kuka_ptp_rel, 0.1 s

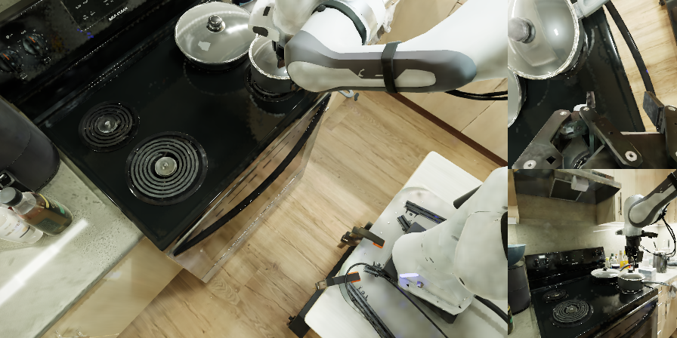R joints 8 -8 -10 -128 -13 126 -61, 526 -57 231, 11 -16 -98, -91 38 -16, 60. Camera 243 397 866, 27 -31 -91, -76 -65 0

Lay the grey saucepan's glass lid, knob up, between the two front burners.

PTP_REL {A1 -0.60, A2 1.86, A3 -0.77, A4 2.67, A5 1.31, A6 -1.14, A7 -1.59}
GRIP(66.5)
